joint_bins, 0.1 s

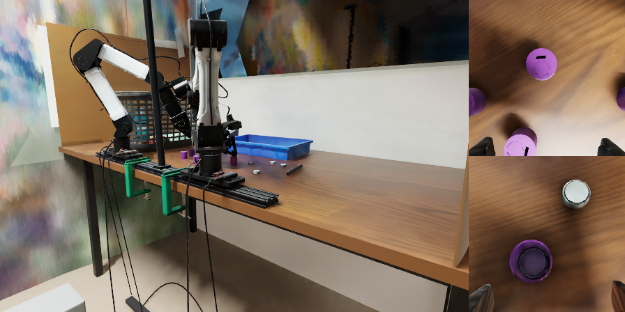R joints 53 84 33 -25 37 68, 229 -114 54, 61 -20 -77, -32 -95 -1, 62. L joints -38 63 36 -36 0 -2, 205 96 108, 37 -27 -89, -59 -81 0, 52. Camera -519 -792 242, 74 64 -20, 66 -75 0

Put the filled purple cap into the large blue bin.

128 129 127 130 128 129 162 128 128 128 128 128 128 137
